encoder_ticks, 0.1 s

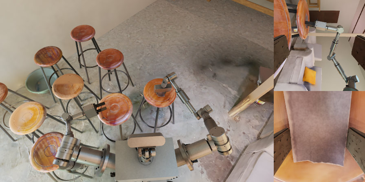R joints 147 -87 -103 -55 31 92 25, 615 -227 789, 18 -1 -98, 4 -100 2, 67. L joints 78 110 -120 -88 -88 83 -5, 445 288 909, 36 -93 -2, 1 -2 100, 78. Camera -187 48 2144, 53 -3 -85, -6 -100 0
3726,1059,880,1421,2398,3095,2332,67,2933,3305,683,1050,1047,2992,1989,78

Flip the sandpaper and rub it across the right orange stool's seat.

3726,1059,880,1421,2398,3095,2332,60,2933,3305,683,1050,1047,2992,1989,78
